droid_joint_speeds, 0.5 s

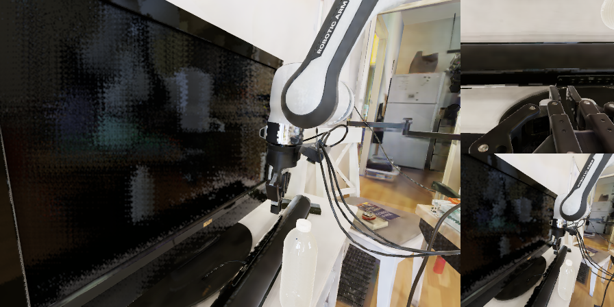R joints 5 29 -13 -133 23 162 -12, 99 504 150, -2 2 -100, -96 28 3, 14. Camera -453 505 410, 95 22 -22, 23 -97 4

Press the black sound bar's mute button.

[0.13, 0.06, -0.03, 0.10, 0.02, -0.08, 0.11, 0.99]
